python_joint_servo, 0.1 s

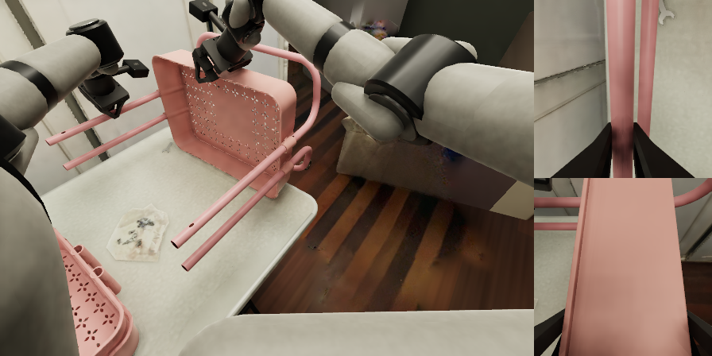R joints -66 -18 -25 -49 18 57 -26, 671 182 271, 43 57 -70, 79 -62 -2, 74. L joints -60 40 -39 -63 -12 54 -58, 644 436 190, 33 24 -91, -57 -72 -39, 16. Torso joints 484. Base. Camera 65 58 530, 71 0 -71, -1 -100 -2
right.servo_j([-1.145, -0.322, -0.432, -0.852, 0.308, 1.001, -0.461])
right.gripper.move(0.074)
left.servo_j([-1.044, 0.704, -0.672, -1.104, -0.214, 0.947, -1.016])
left.gripper.move(0.016)
torso.move(0.484)
base.move(0.000, 0.000, 0.000)

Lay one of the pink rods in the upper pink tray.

right.servo_j([-1.149, -0.331, -0.418, -0.818, 0.289, 0.996, -0.460])
right.gripper.move(0.033)
left.servo_j([-1.061, 0.699, -0.659, -1.036, -0.222, 0.901, -1.107])
left.gripper.move(0.000)
